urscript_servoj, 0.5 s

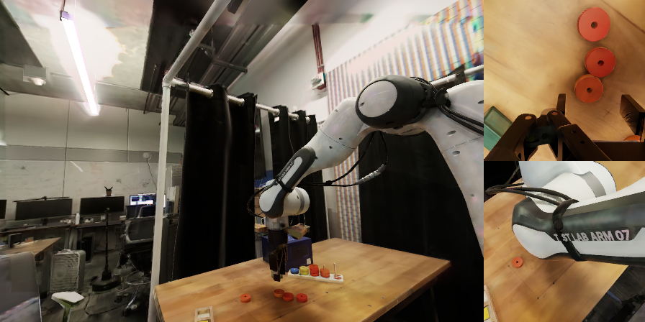R joints 3 13 6 -121 0 133 -30, 565 89 64, -1 2 -100, -61 79 2, 54. Camera -84 503 379, 90 -40 14, -40 -92 -5
servoj([0.0467, 0.2210, 0.1017, -2.1110, 0.0082, 2.3265, -0.5193])
rq_move(88)

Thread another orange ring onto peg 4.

servoj([0.0762, 0.2512, 0.0993, -2.1090, -0.0410, 2.3576, -0.4561])
rq_move(89)
